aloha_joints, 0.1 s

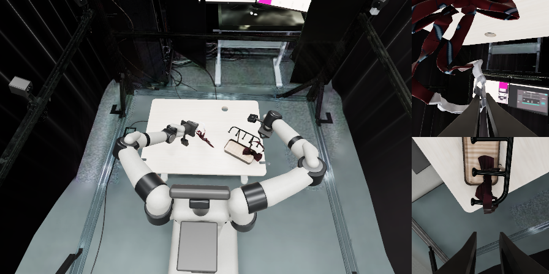R joints -84 64 -79 -97 28 49 -59, 429 -308 279, 4 7 -100, 86 -51 0, 22. L joints -78 36 -102 -84 -83 10 0, 533 54 215, 66 -54 -52, 56 82 -14, 6. Camera -199 -27 1287, 52 2 -85, 3 -100 0
[-1.364, 0.627, -1.780, -1.467, -1.445, 0.183, -0.005, 0.07, -1.466, 1.112, -1.376, -1.693, 0.496, 0.859, -1.037, 0.25]

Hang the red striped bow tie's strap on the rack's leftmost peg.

[-1.461, 0.660, -1.891, -1.578, -1.517, 0.318, 0.125, 0.00, -1.466, 1.112, -1.376, -1.693, 0.496, 0.859, -1.037, 0.25]
